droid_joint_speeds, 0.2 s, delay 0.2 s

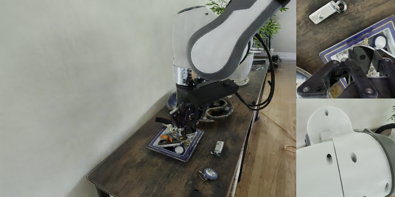R joints -6 24 3 -119 -2 144 26, 587 -25 68, 0 0 -100, 46 89 0, 35. Camera 400 420 427, 54 -71 -45, -82 -57 -8

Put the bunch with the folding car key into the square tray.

[0.01, 0.04, -0.01, 0.01, -0.01, 0.03, 0.01, 0.94]
